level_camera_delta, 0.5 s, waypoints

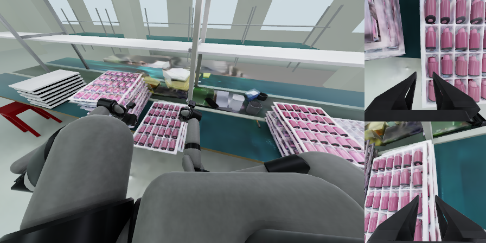R 28 505 525, -8 73 67, 94 28 -20, 35. L -321 508 476, 14 90 40, 98 -6 -21, 36. Base. Camera 672, 0 72 70, 100 0 0

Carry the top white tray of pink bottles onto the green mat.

R500500500500500500501 L500500500500500500500 B513494506
